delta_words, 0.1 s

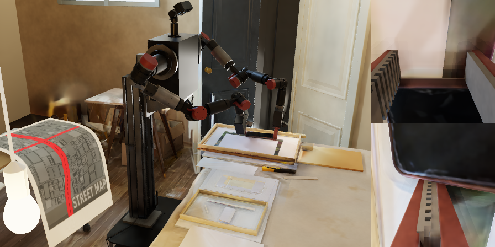R 327 816 2096, 25 84 48, -24 53 -81, 0. L 490 814 2048, -6 100 1, -29 -1 -96, 39. Base. Head 0 58. Camera 853, 0 34 94, 100 0 0

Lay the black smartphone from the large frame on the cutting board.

R right 2 up 9 near 1 tipaway 0 L left 1 up 9 away 1 tipaway 0 open 1 B500500500
